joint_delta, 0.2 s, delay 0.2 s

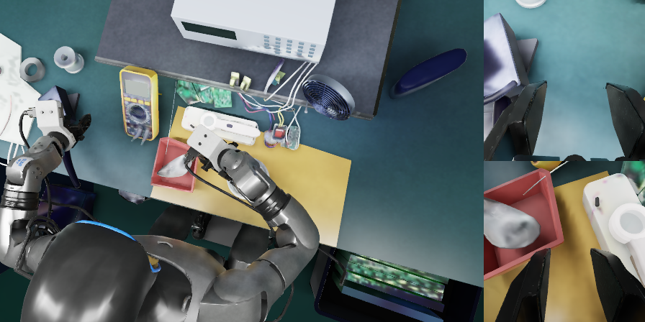R joints -43 -30 40 -18 36 61 20, 237 25 95, 15 66 -73, 93 -34 -12, 31. L joints 13 63 25 -10 -75 47 19, 242 354 98, 64 18 -74, 26 -96 -1, 46. Camera 183 -153 876, 6 11 -99, 24 -97 -9

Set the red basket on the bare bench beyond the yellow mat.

R411570556616471474571499 L532511518421475524500489
